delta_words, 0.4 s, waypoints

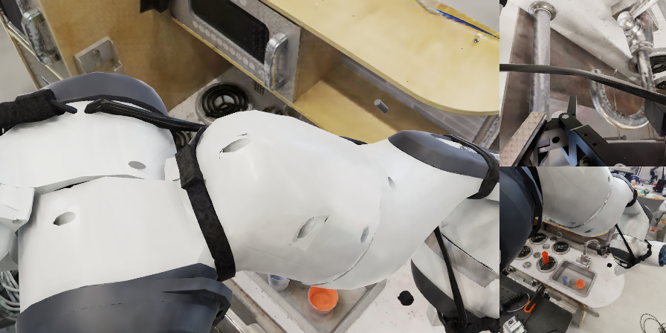R 282 721 395, -9 66 75, -99 -2 -11, 69. Camera 898, 0 83 56, 100 0 0

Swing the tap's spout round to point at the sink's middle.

R right 8 down 5 away 6 tipaway 1 ccw 2 tipright 1 open 1
